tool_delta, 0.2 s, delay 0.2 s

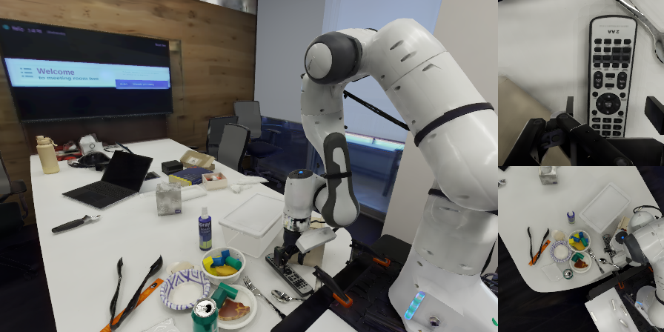R 164 592 665, 1 100 -1, -85 1 -53, 76. Camera 641, 1 33 94, 100 -3 0

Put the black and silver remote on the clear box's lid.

R497501504500498500500
